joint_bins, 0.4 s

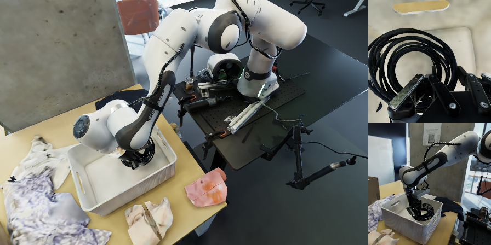R joints -2 65 13 -64 -11 108 11, 660 85 111, -34 0 -94, 1 100 -1, 43. Camera 669 495 868, -28 -53 -80, -88 47 0

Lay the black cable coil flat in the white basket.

129 139 127 135 128 132 127 9
